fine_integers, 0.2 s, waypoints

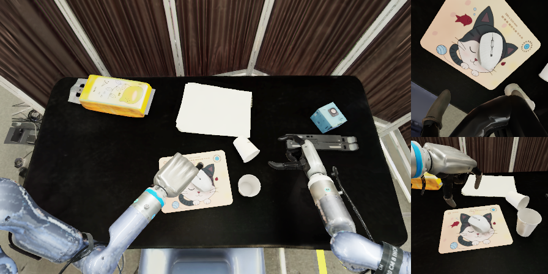R 436 -223 214, 39 88 -27, 88 -44 -15, 82, tips -21 77 134, -33 145 142, -31 77 86, -48 80 77, -59 83 58. L 355 45 179, -5 -23 -97, 76 -64 11, 80, tips 11 82 130, 26 152 141, 27 84 83, 38 88 64, 54 84 56. Camera 223 -20 854, 37 2 -93, 2 -100 -1
43649,-22275,21395,-18037,-9711,-12294,8240,-2150,7715,13400,-3322,14457,14173,-3080,7750,8620,-4758,7956,7735,-5866,8255,5755,35510,4458,17890,26826,12185,-2047,8043,1088,8162,12994,2626,15179,14132,2708,8364,8269,3778,8769,6359,5446,8371,5557

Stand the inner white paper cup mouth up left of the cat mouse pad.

44177,-21913,20334,-18651,-9110,-12113,8862,-2144,7748,13381,-3324,14419,14178,-3080,7750,8620,-4758,7956,7735,-5866,8256,5755,35570,8269,18064,26464,12519,-1865,8698,1077,8224,12951,2638,15093,14143,2708,8364,8269,3778,8769,6358,5446,8371,5557
